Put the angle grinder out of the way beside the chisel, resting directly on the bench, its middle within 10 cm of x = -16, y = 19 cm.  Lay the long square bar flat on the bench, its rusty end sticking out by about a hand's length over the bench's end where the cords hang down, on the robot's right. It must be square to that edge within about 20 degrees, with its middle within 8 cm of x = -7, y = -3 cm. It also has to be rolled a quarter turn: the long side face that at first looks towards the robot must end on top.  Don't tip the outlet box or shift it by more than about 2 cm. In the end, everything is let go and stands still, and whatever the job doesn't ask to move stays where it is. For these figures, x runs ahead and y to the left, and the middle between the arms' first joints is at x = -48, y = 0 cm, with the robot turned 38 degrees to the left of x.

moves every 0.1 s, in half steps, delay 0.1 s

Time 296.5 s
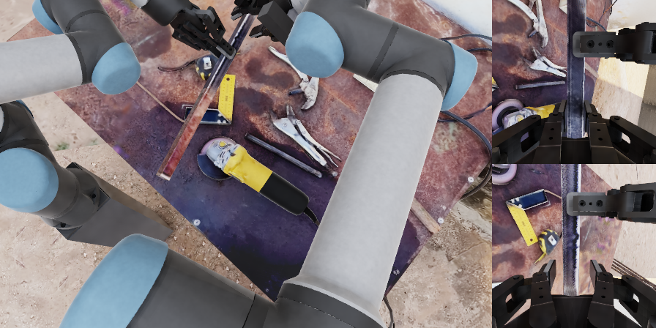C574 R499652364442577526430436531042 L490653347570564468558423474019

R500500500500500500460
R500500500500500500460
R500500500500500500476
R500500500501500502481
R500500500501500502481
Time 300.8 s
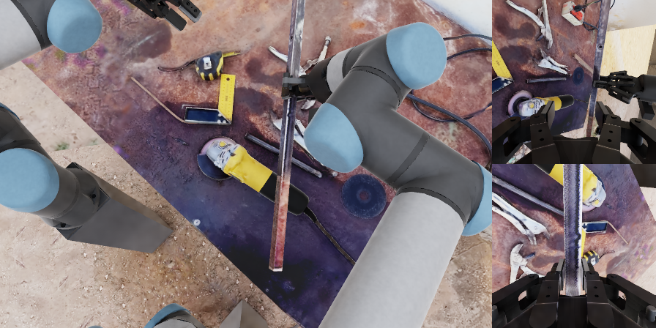C574 R523662327463589526407463495019 L475638354570564469558423474050

R548552354505464466490
R540556354501462467490
R533560355499462469490
R525562359496460471490
R518564362495462473490
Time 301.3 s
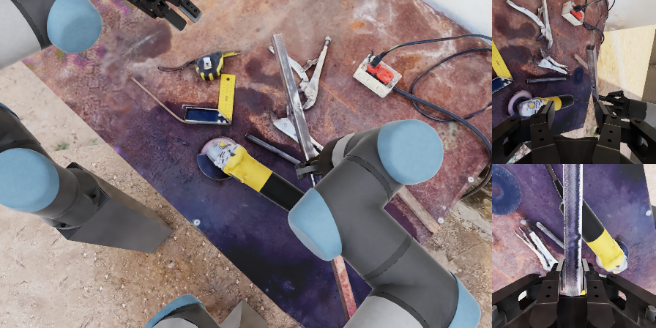C574 R533674295480596520407488466019 L475638354570564469558423474050

R511566366492462475490
R504566374489464478490
R499564384489464481490
R496560395488468484490
R492558406488470486490
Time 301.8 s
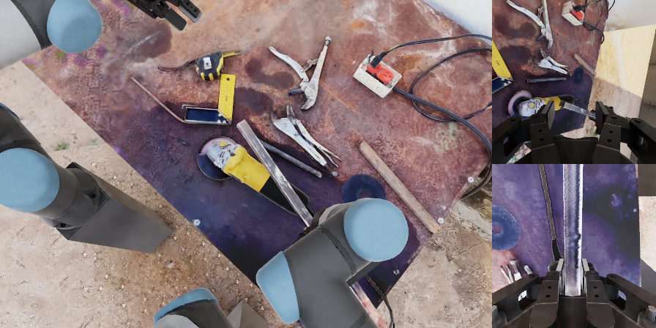C574 R534688267493599510420500441019 L475638354570564469558423474050

R492554417488474489490
R491546431491478492490
R491538444492482494490
R493528458493488495490
R496518474495492497490
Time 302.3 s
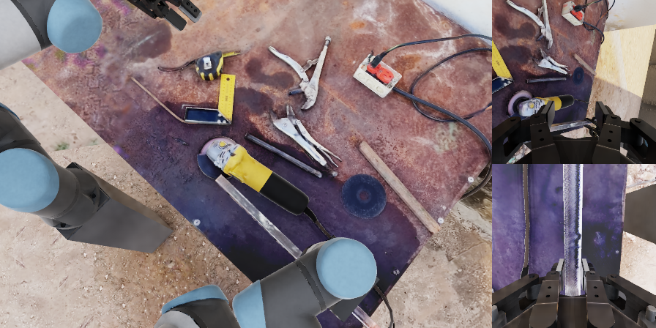C574 R532698251499600502432501427019 L475638354570564469558423474050

R499510487
R500506494
R499504496
R499504496
R499504496
hold
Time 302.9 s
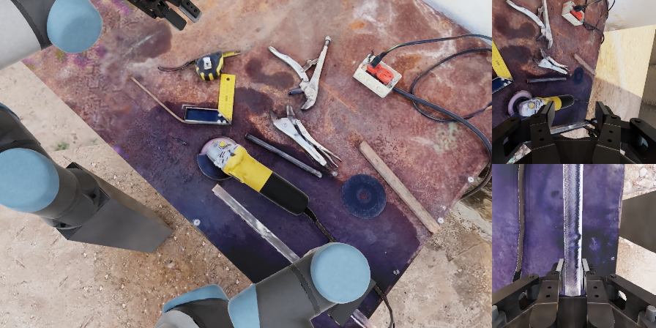C574 R532699249500600500434500425019 L475638354570564469558423474050

hold
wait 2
R500510500
R500522500
R500530500
R500530500
